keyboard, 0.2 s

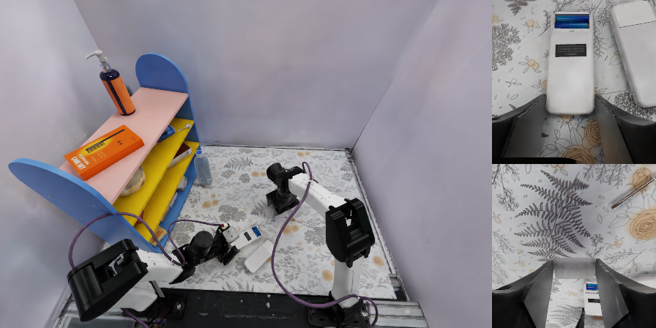R 130 801 422, 7 99 14, 46 10 -88, 46. L -34 835 287, 76 44 48, 53 1 -85, 53. Camera 859, 1 77 64, 100 -1 0

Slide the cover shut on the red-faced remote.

R> a16 f3 s21 q2 j3 x11 L> x13
